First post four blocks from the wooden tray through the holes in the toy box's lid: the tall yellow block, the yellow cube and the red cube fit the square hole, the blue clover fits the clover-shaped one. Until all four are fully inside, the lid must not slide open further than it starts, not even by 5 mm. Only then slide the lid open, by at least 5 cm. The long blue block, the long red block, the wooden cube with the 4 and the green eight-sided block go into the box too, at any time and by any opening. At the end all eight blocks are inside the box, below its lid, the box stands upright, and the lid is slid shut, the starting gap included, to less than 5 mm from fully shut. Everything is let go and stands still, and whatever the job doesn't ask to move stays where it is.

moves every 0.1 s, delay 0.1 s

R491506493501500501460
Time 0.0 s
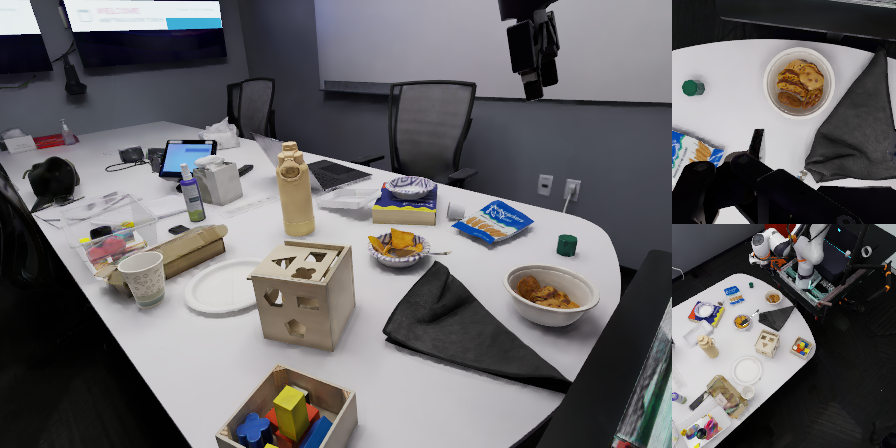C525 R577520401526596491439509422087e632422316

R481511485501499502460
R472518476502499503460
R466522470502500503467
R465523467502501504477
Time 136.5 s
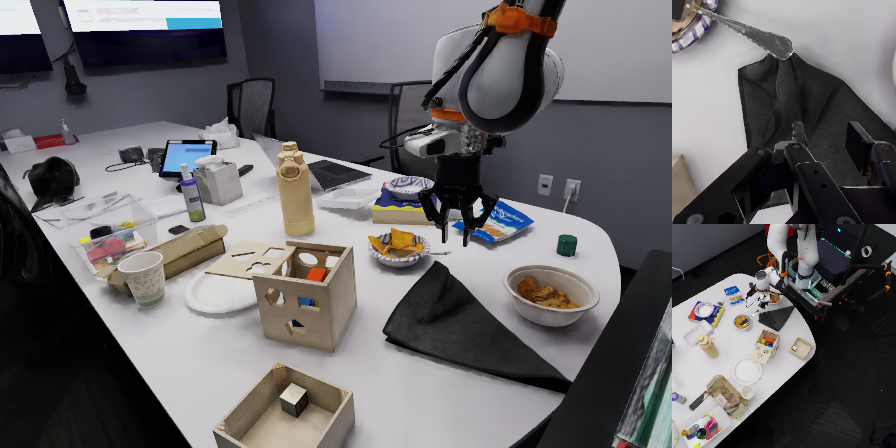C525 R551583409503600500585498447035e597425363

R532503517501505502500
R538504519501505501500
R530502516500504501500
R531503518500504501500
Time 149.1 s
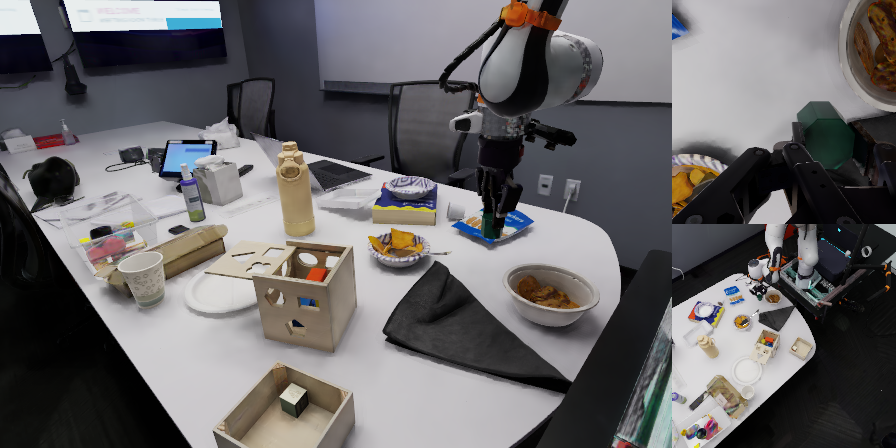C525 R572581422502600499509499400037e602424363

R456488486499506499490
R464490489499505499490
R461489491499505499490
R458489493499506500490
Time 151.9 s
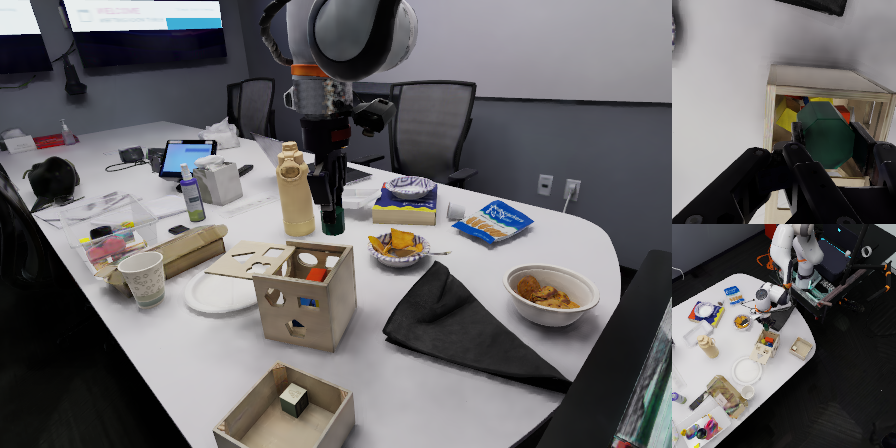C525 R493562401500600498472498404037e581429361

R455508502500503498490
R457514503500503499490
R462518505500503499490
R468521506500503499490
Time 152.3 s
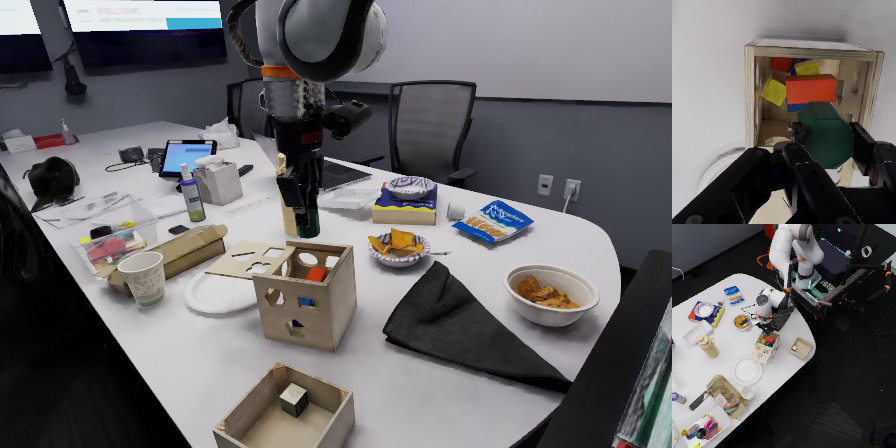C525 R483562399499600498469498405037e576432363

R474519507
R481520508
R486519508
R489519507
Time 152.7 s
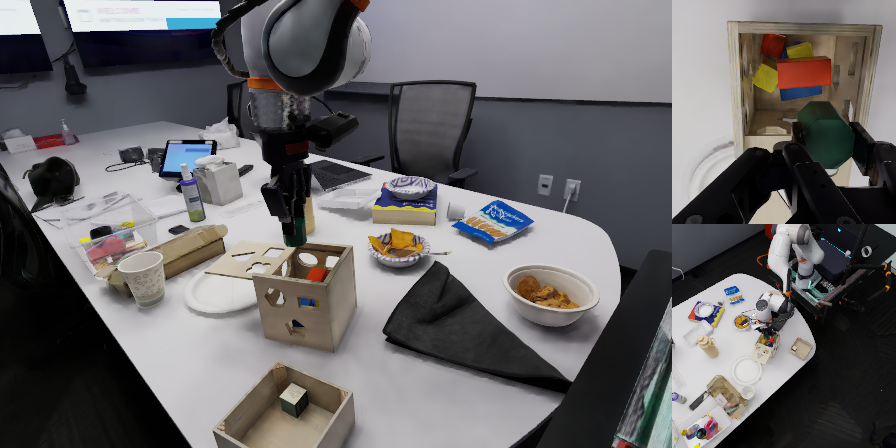C525 R477566399498600497467497406037e572436365

R490519507501501498490
R489519506
R489519506
R489518506
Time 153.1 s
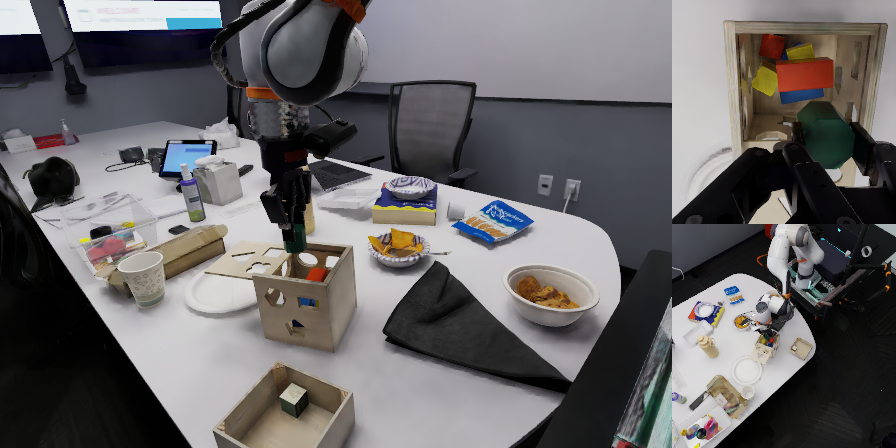C525 R477569399500600497466497406037e571438367

R489515507
R489512507
R490510508
R490509508
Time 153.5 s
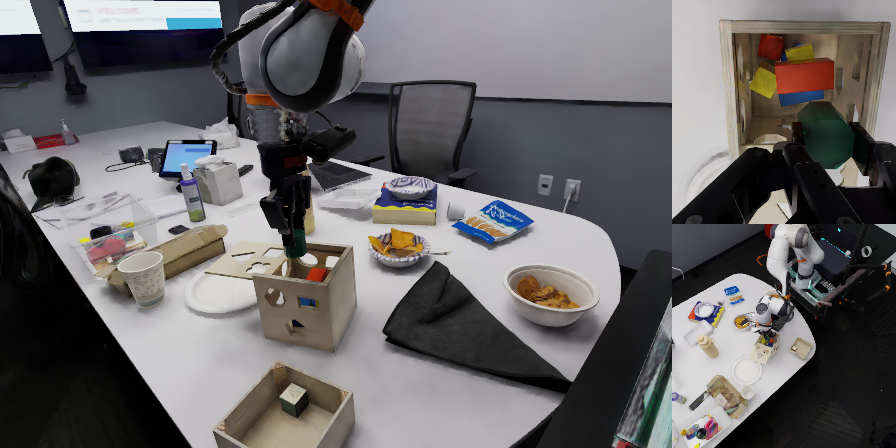C525 R477571398500600497466497406037e569439367

R491509507
R491509506
R494507503
R496504502
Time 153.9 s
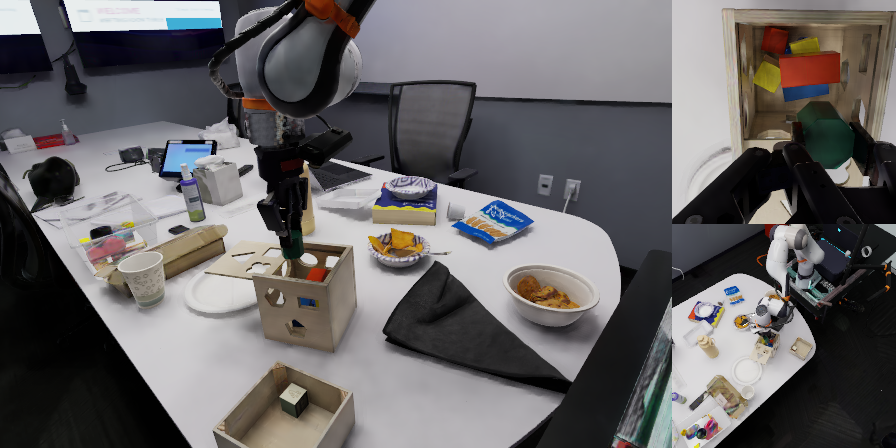C525 R475572400500600498466498406037e568440368

hold
hold
R501497500
R502498499
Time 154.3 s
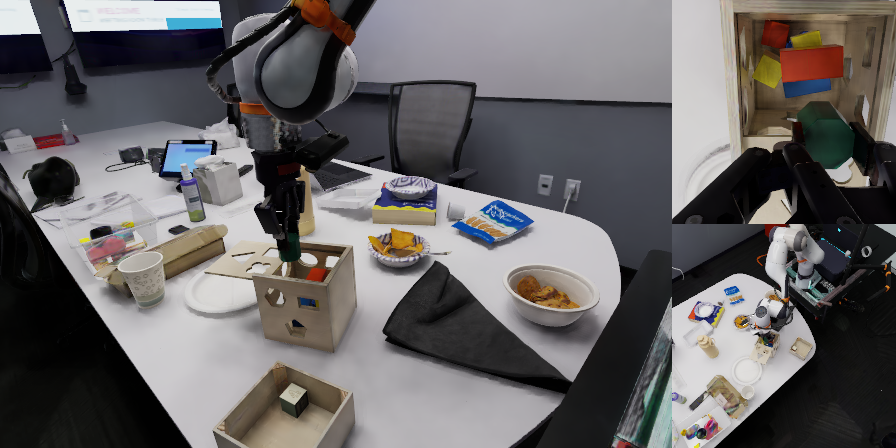C525 R474573400500600498466498406037e567442369

R503498499
R503498499
R503498499
R503498499
R503498499
R503498499
R503508498
R503518498
R503528498
R501534499
R499536499
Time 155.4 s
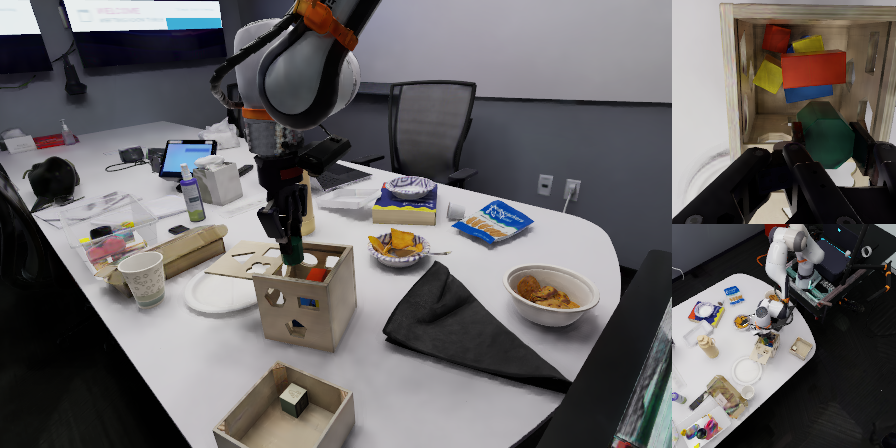C525 R475575400501600498466499406037e566442369

R497533500
R496528500
R495523501
R495519501
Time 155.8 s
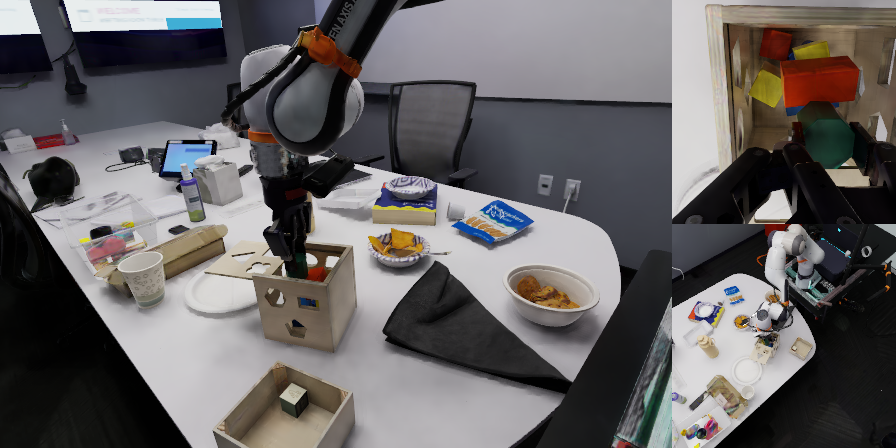C525 R476584400501600498466499406037e563446371

R496517501
R496517501
R495516501
R495516502
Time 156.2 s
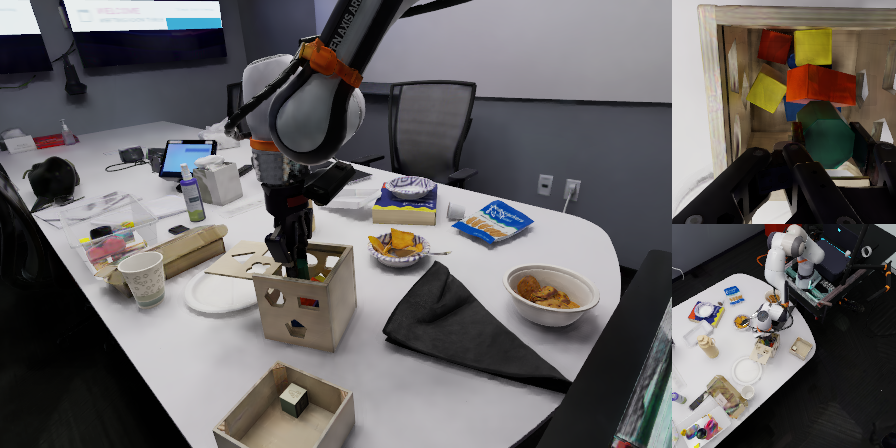C525 R476587399501600498466499406037e562447371

R495516502
R495514502
R496512501
R496511501
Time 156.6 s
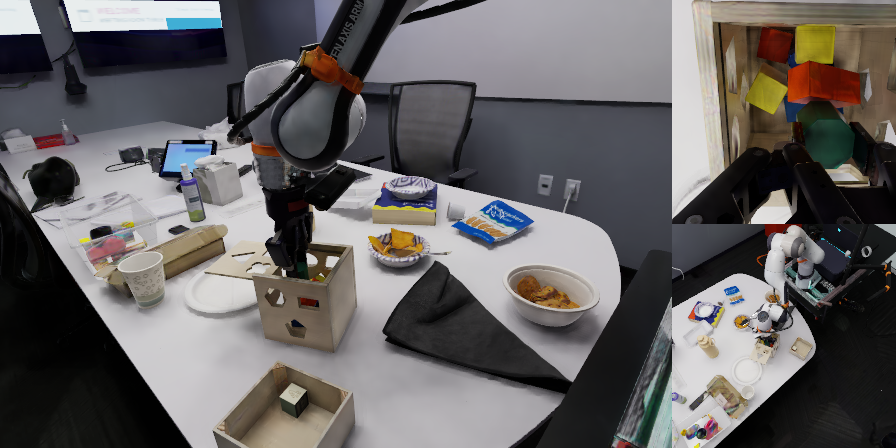C525 R476589400500600498466499406037e562448372

R496510501
R496510501
R496510501
R497509501
R498507501
R498503501
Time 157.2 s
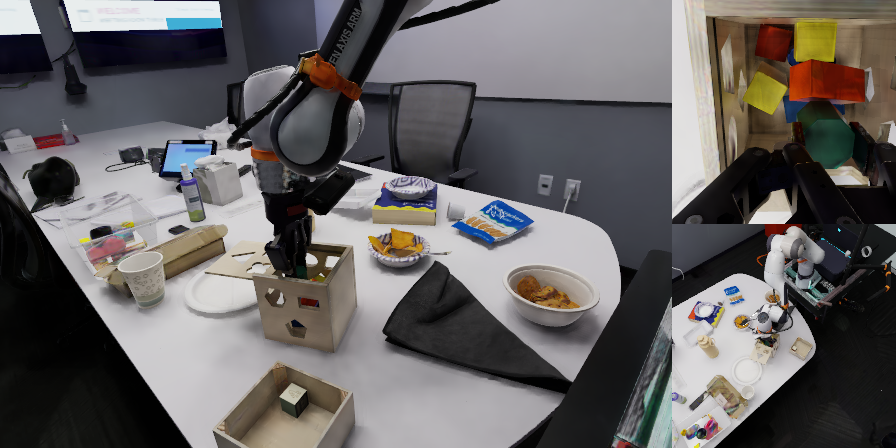C525 R475591399500600498466498406037e561450372

hold
R498497501
R499496501
R500497500
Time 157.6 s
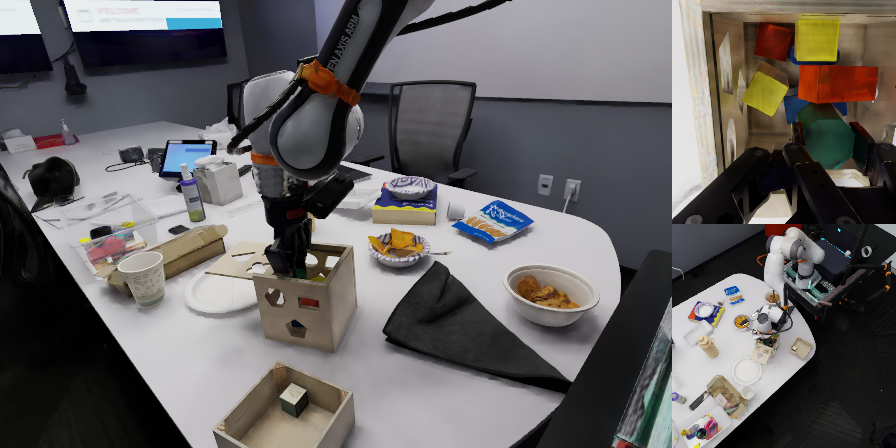C525 R475592400500600498466498406037e560451373

R501497500
R501497499
R501498499
R501498499
R501498499
R501498500
R501498500500500500514
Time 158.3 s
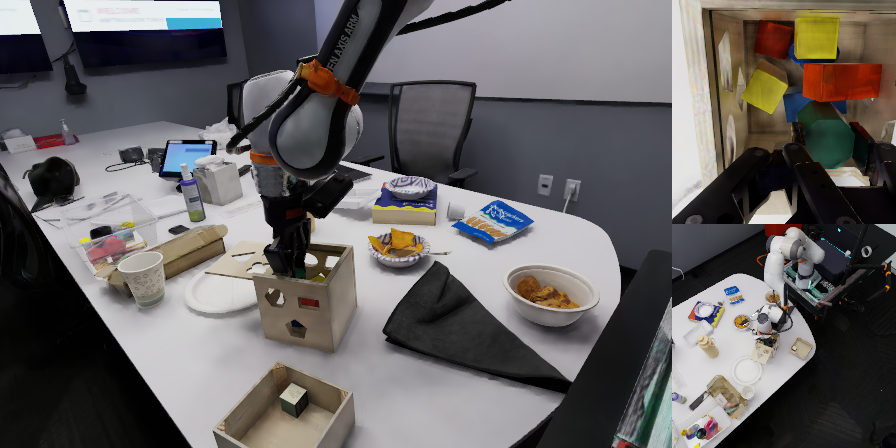C525 R475592400500600498466498406037e560451373

R501498500500500500507
R502498499500500500507
R502499499
R502500499
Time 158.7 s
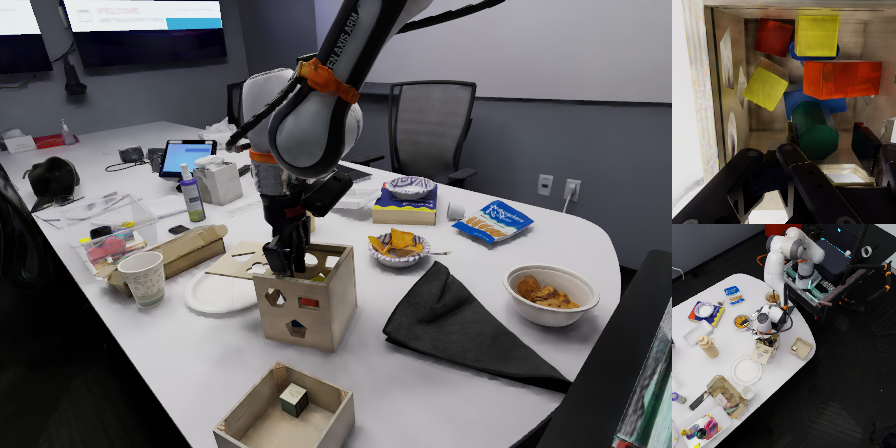C525 R474591400500600498466499406044e560451373

R503501499
R503501499
R503501499
R502500499
hold
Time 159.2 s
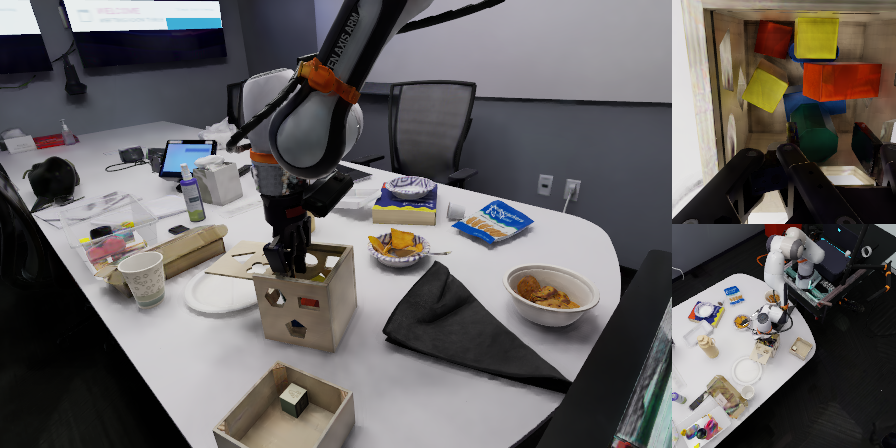C525 R475591400500600498466498406044e560450373

R502486500
R502474499500501499500
R503462497500496499500
R503454494499492499500
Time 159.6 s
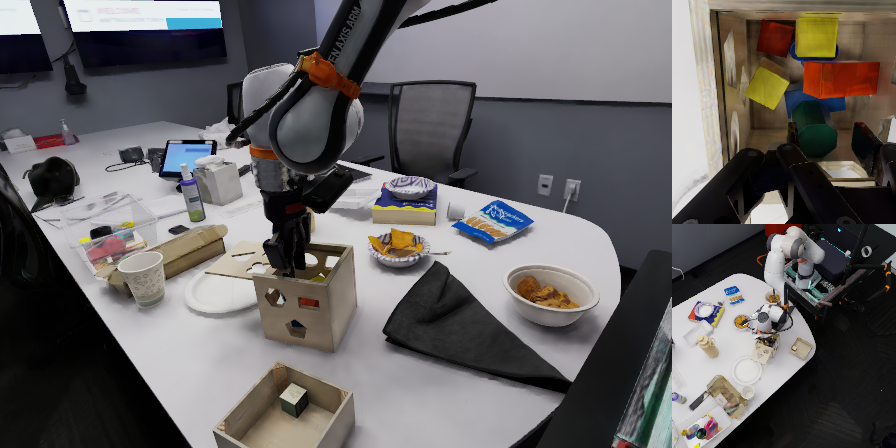C525 R475588400500600499466499406044e561449372

R504457483498486499500
R505463475497481499500
R505475464497477499500
R504484458497475499500
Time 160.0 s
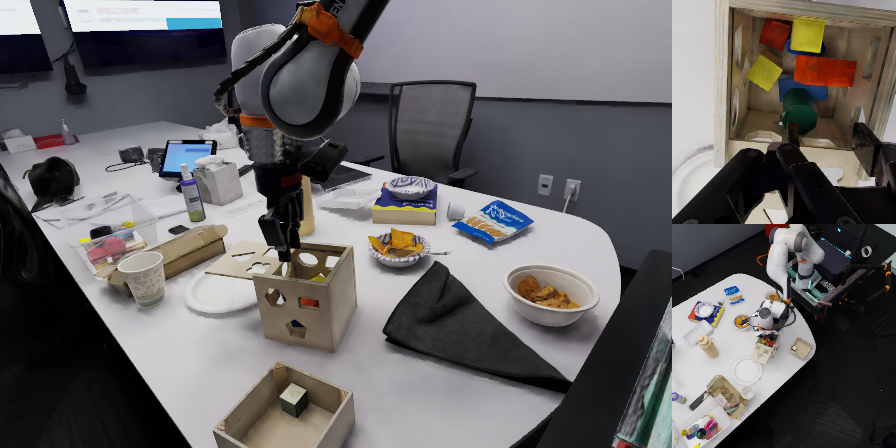C525 R474576397500600501478501402044e566442368

R504493455497473499500
R503498455498472499500
R503501458499471500500
R502503460499471500500
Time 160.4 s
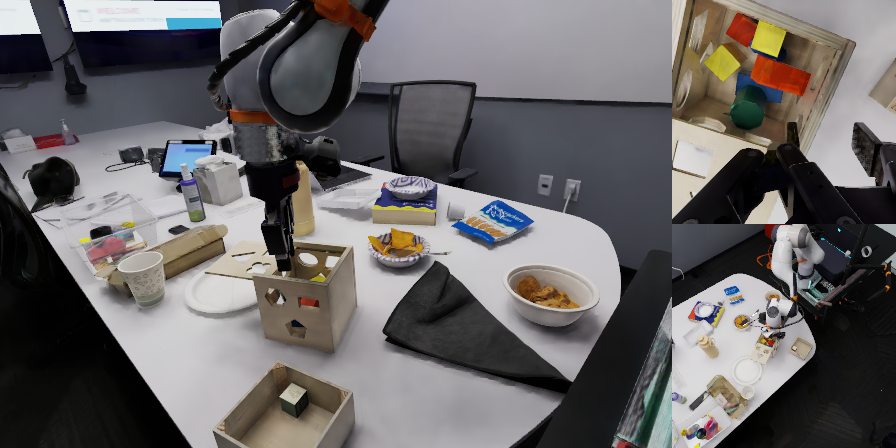C525 R475574383501600499503499400044e568439365

R500504461500471501500
R498505462500471501500
R497507462500471502500
R496508462500471502500
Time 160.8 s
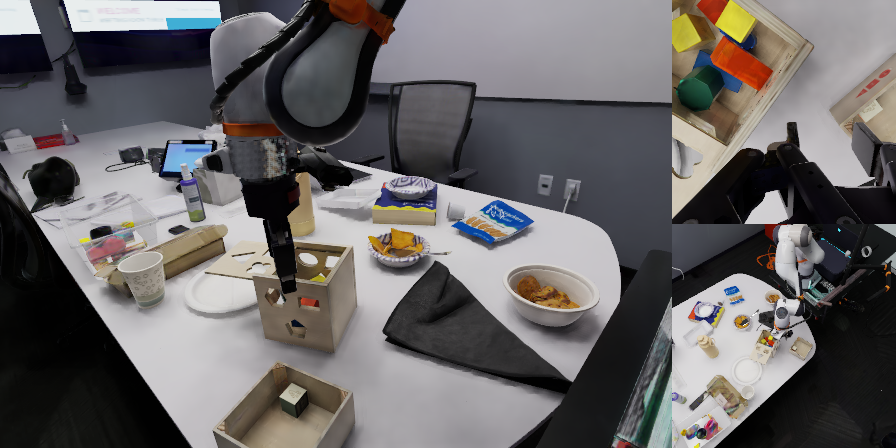C525 R476576371503600499530499405044e568438362

R495511462499471502500
R494515463499471502500
R493521465499471502500
R492528466499472502500
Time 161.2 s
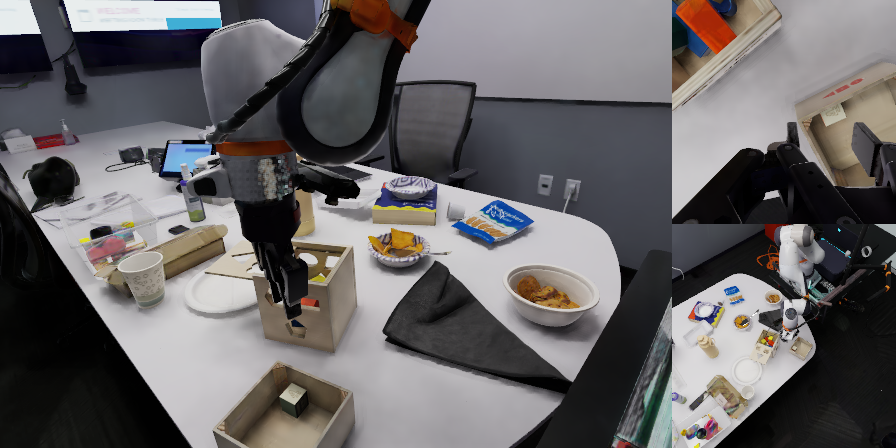C525 R478578360503600501555499416044e566438361

R491524476498479502500
R491527481498482501500
R490527487498483501500
R489527490498484502500
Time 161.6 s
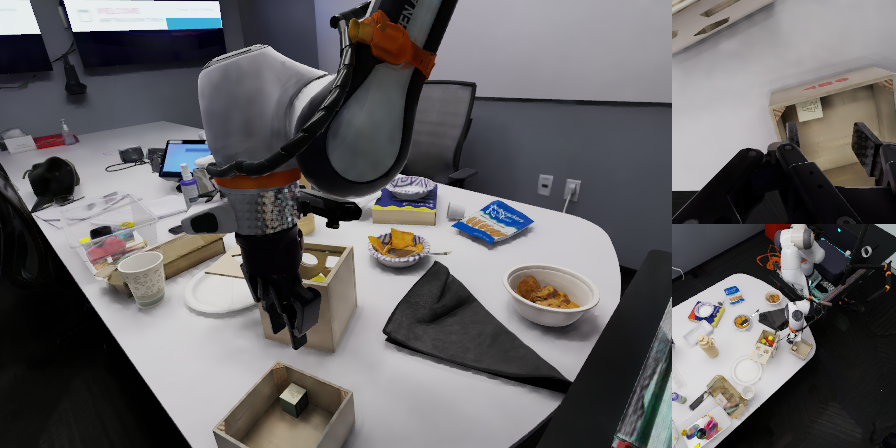C525 R478584352502600502569500428044e563440360

R488524492498487502500
R487522495498489502500
R487520497498492501500
R486518499498493501500
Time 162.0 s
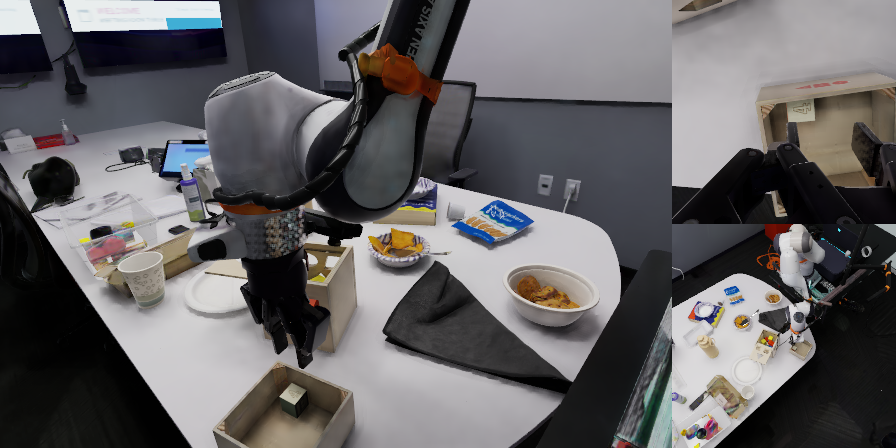C525 R480590349502600502578499438044e560443362

R485517500499494501500
R484516500499494502500
R484516499499495502500
R485516499498495502500
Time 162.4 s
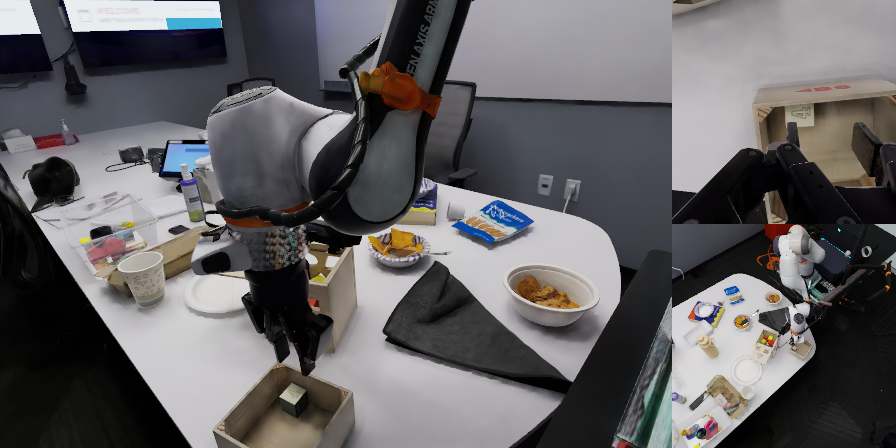C525 R480593349503600502580499441044e559445362

R485514499498496501500
R485511500498496501500
R485508500499497502500
R485507501499497502500
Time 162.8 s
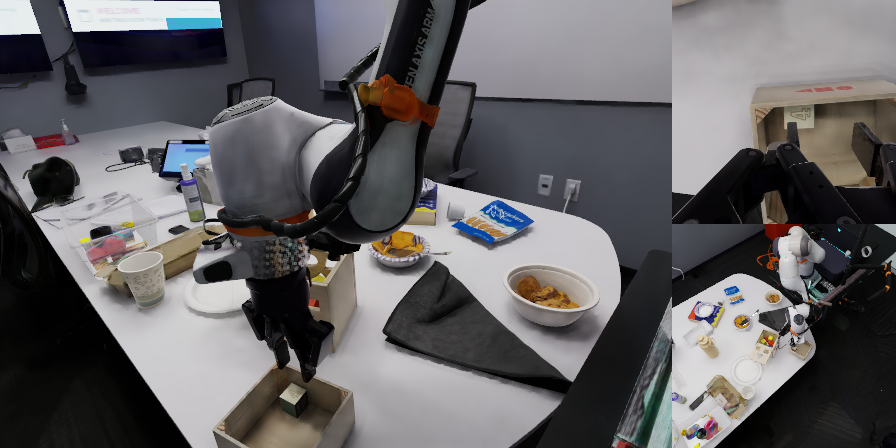C525 R480596349503600501582498442044e557447363

R486506501499498502500
R486506500
R488506500
R491505500
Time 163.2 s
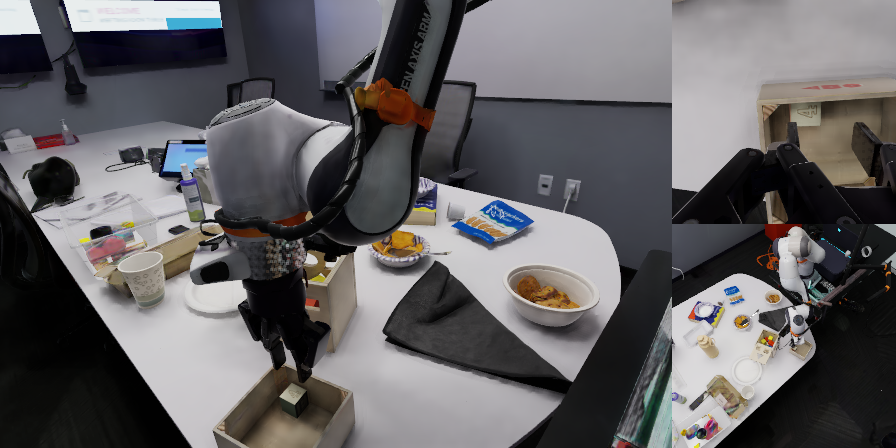C525 R478596349502600501582499443044e557448363

R495503500
R498501500
hold
R501498500
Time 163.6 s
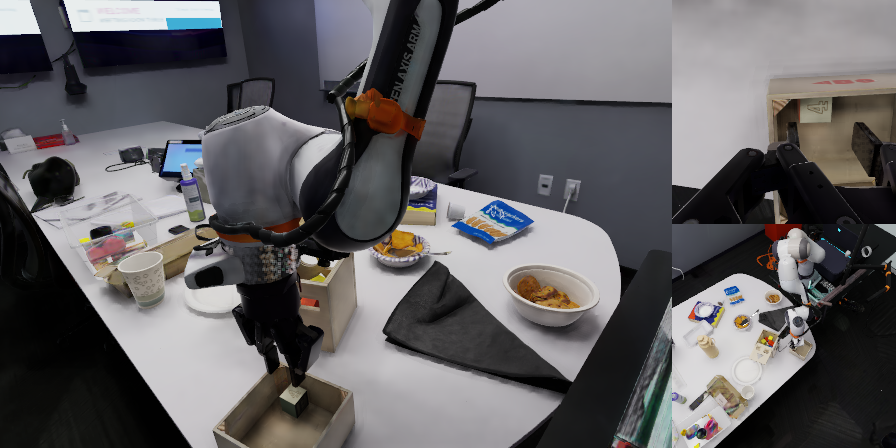C525 R476598349501600500583499444044e555450364

R501498500
R502498500
R502498500
R502498500
R502498500
R502498500
R502498500
R501507500500498500500
R500515501500497500500
R500516501500497500500
R499521500
R498523499
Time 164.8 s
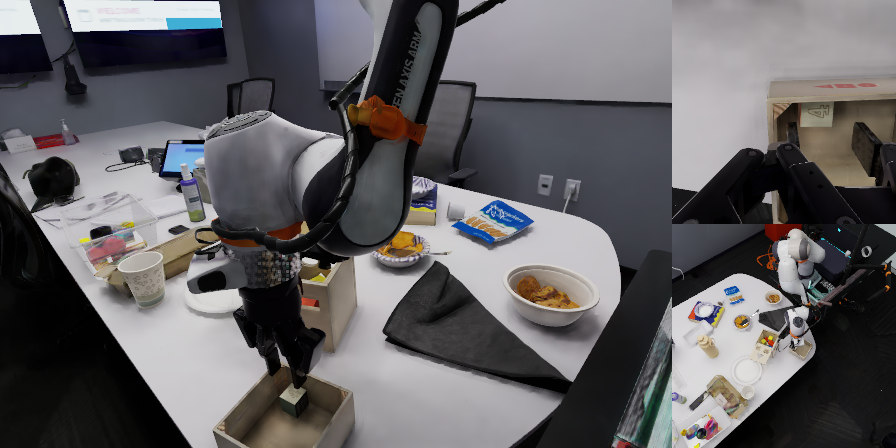C525 R476599349501600501584500445044e555450363

R497523499
R496520499
R495518500
R494516500
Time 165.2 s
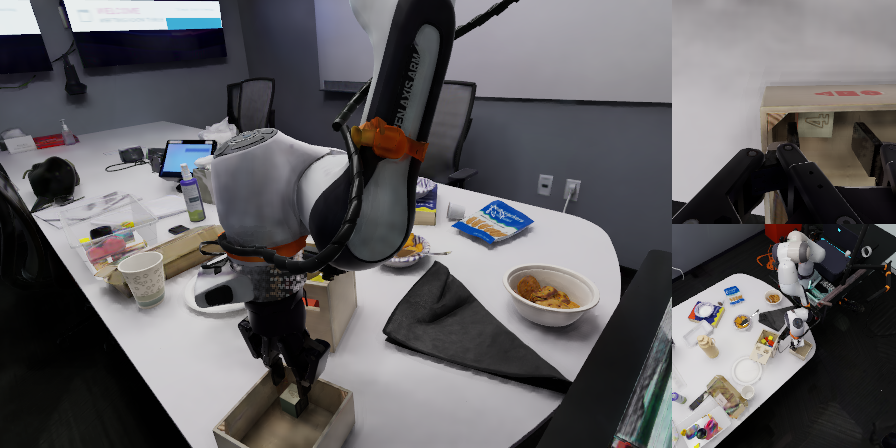C525 R477604349501600501585499447044e553453364

R494514500
R495514500
R496515499
R497515499
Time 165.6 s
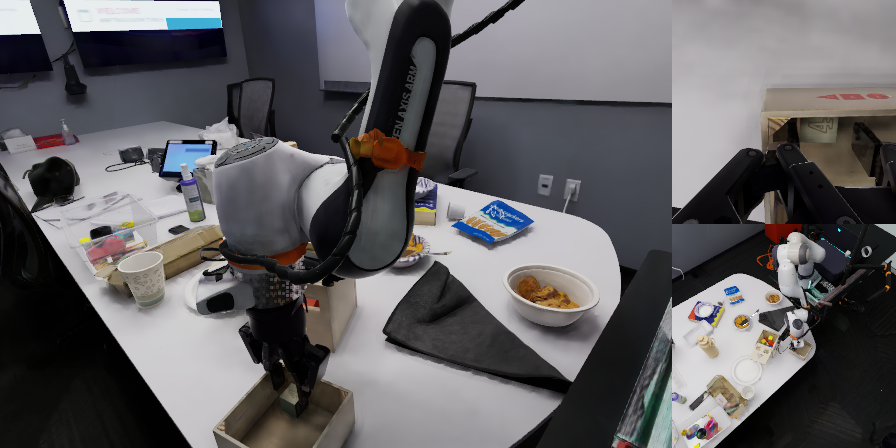C525 R477606349501600501585499447044e551455364

R497513499
R496510499
R496508500
R496507500
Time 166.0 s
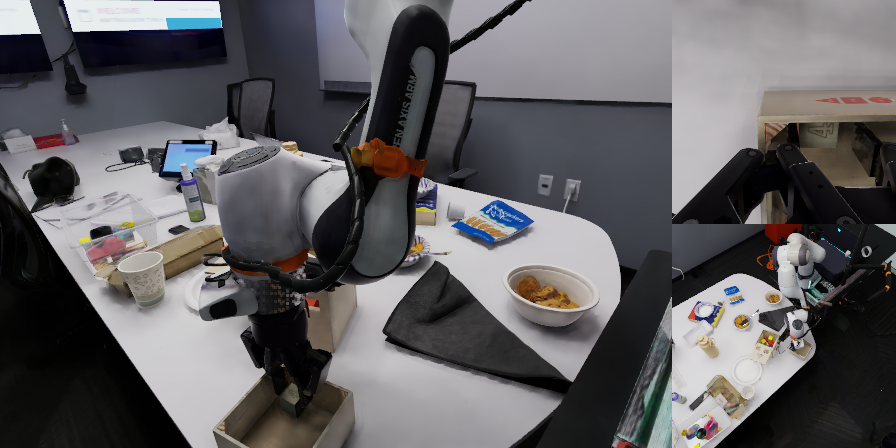C525 R477608349501600500585499448044e550456364

R496506500
R498505499
R498503499
hold
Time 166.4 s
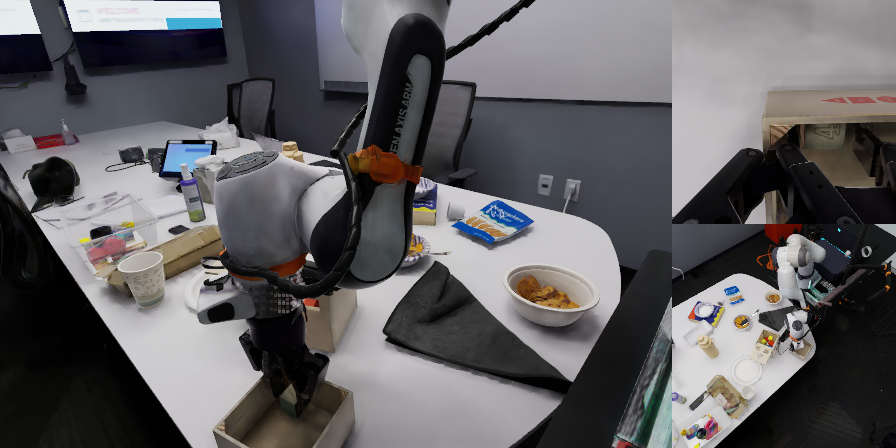C525 R476610349501600500585499447044e550458364

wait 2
R501498501
R501499501
R501498501
R501499501
R501499501
R501498501
R501499501
R501499501500500499460
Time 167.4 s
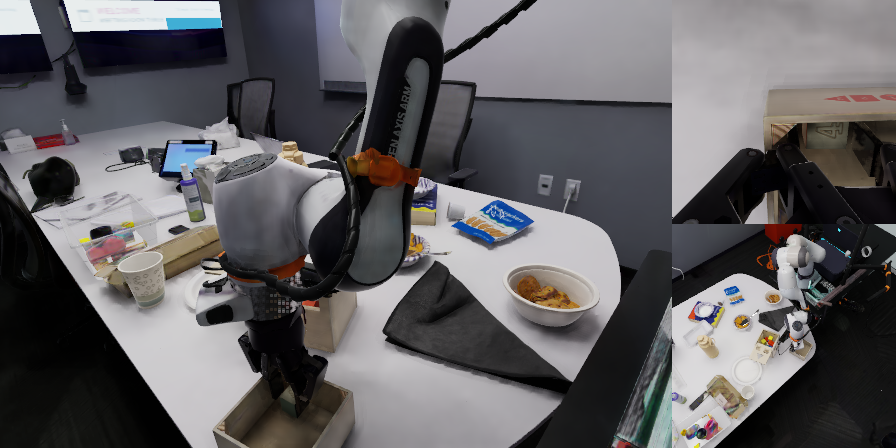C525 R476610349501600500584499446044e549458364

R501499501500500499460
R501499500500500499460
R502499500500500499470
R502499500500500499471
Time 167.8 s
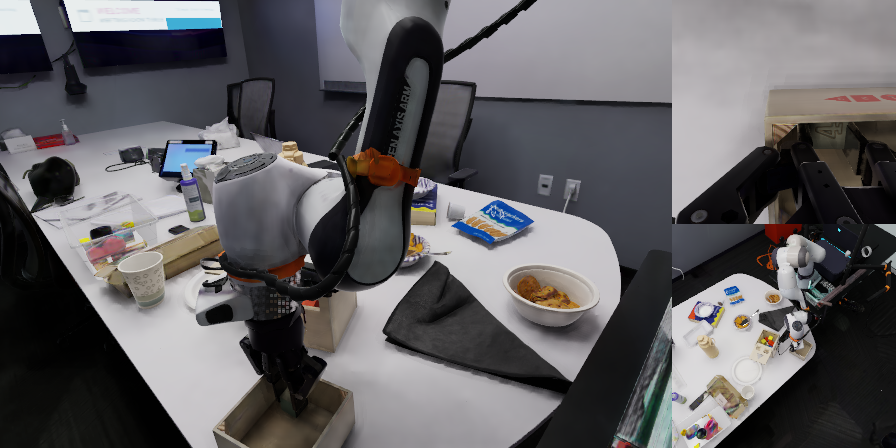C525 R476610349501600500584499446028e549458364

R502499500500500499471
R502499500500500499471
R502499500
R502499500
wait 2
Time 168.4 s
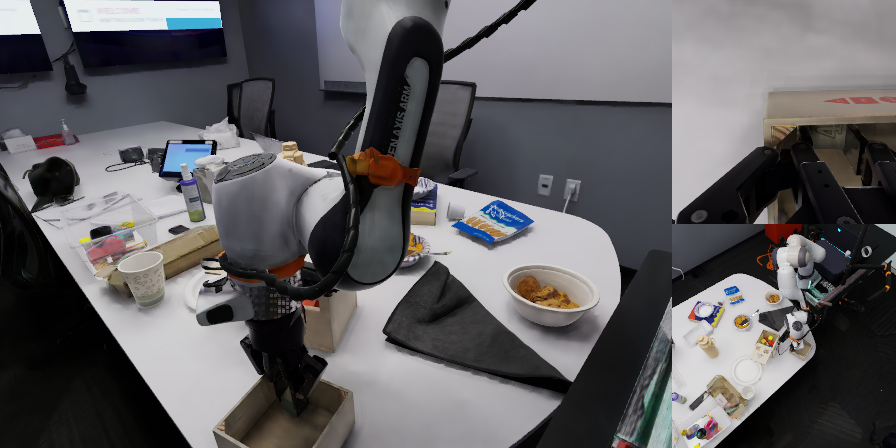C525 R476610349502600500584499446028e549458364

R500496497
R500494494
R500481494
R500468495
R501455497
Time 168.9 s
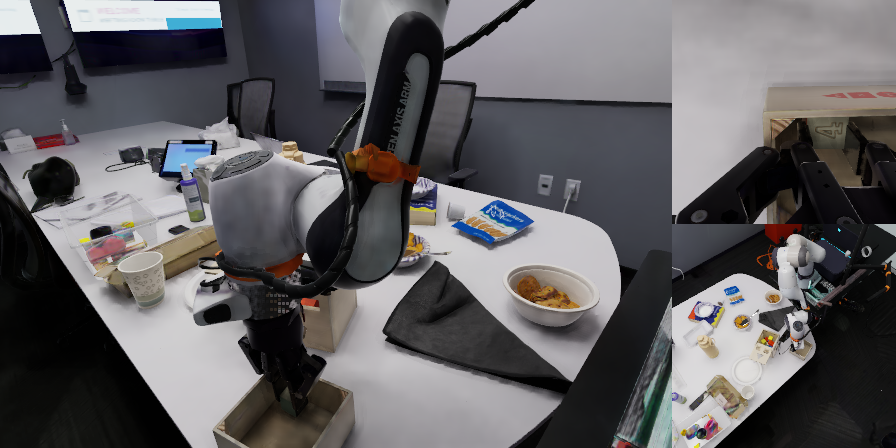C525 R475608348502600501585499447028e550457364

R504446499
R507444502500498499490
R510444505500497499490
R511449512499496499490
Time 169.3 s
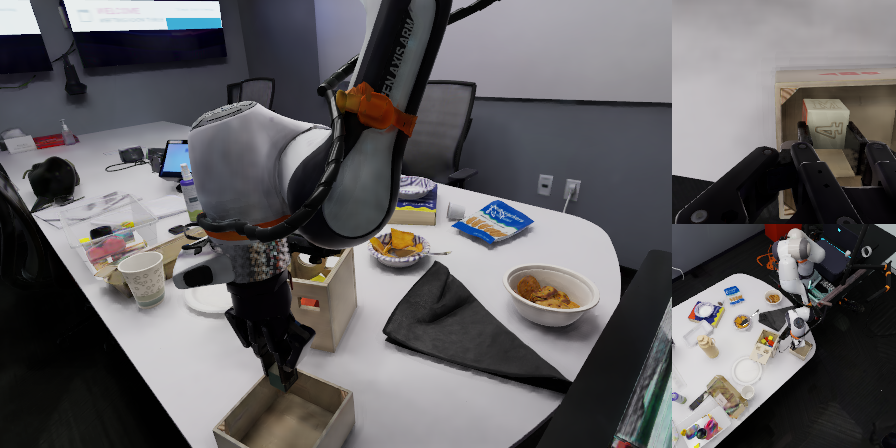C525 R474594349502600501584499446028e556449363

R512453518499496500490
R513459528499495500490
R514462535499495500490
R514469539498495500490
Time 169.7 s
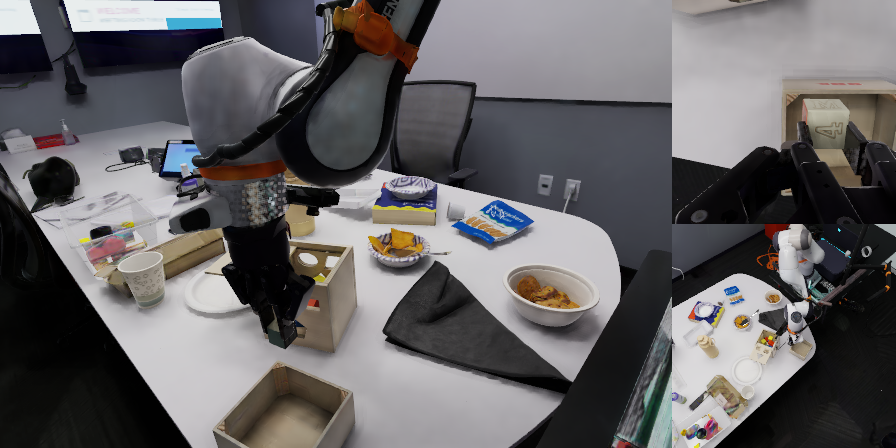C525 R475580355503600502586498449028e564441363

R513473540498494501490
R511479535498495501490
R510483535499495501490
R509485536499495501490
